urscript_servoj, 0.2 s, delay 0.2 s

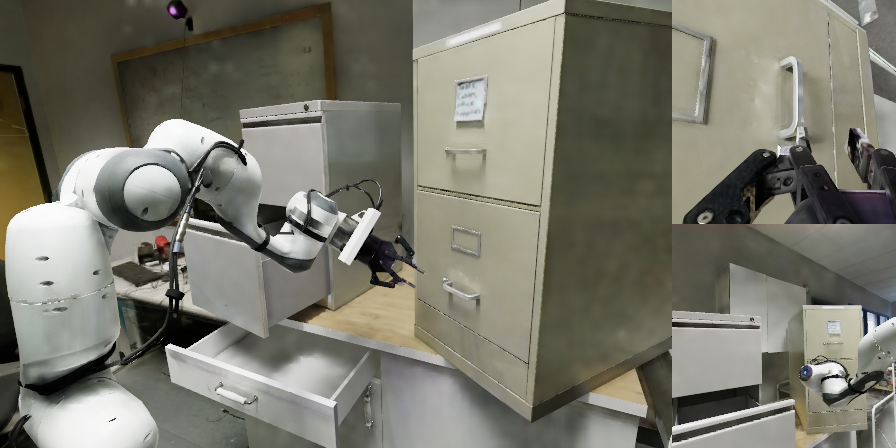R joints -3 4 -5 -117 -72 124 -7, 612 -250 244, 25 -82 -52, -53 33 -78, 36. Camera -168 -551 589, 81 54 -24, 54 -84 -5
servoj([-0.0491, 0.0659, -0.0876, -2.0334, -1.2543, 2.1641, -0.1184])
rq_move(149)

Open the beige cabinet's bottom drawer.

servoj([-0.0566, 0.1007, -0.0977, -1.9731, -1.2532, 2.1191, -0.1557])
rq_move(148)
